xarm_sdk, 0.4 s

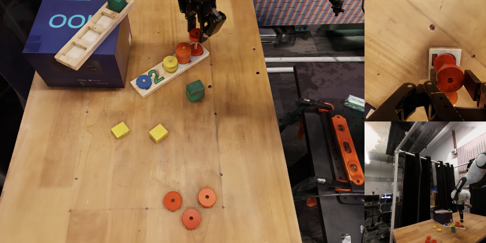R 536 -155 74, 0 0 -100, -70 72 0, 36. Camera 530 328 552, 4 -45 -89, -100 -9 0
arm.set_servo_cartesian([536.2, -154.6, 74.3, -179.9, -0.3, -135.7])
arm.set_gripper_position(377)

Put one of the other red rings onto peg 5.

arm.set_servo_cartesian([537.4, -154.5, 61.0, -180.0, -0.3, -135.6])
arm.set_gripper_position(3)
